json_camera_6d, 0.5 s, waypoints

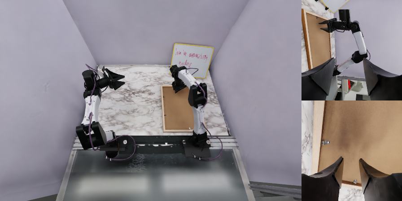R 220 -90 1097, 28 40 87, 31 82 -47, 34. L -183 -136 803, 78 -47 41, 14 -50 -85, 60. Camera 959, 1 -49 -87
{"right": {"position": [0.220, -0.090, 1.097], "rotation": [0.908, -0.404, -0.109, 0.309, 0.824, -0.474], "gripper": 0.034}, "left": {"position": [-0.183, -0.136, 0.803], "rotation": [-0.607, -0.724, 0.327, 0.143, -0.505, -0.851], "gripper": 0.060}}

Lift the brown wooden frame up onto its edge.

{"right": {"position": [0.172, -0.079, 1.052], "rotation": [0.645, -0.763, 0.041, 0.736, 0.605, -0.303], "gripper": 0.034}, "left": {"position": [-0.183, -0.136, 0.803], "rotation": [-0.613, -0.721, 0.323, 0.143, -0.503, -0.852], "gripper": 0.060}}
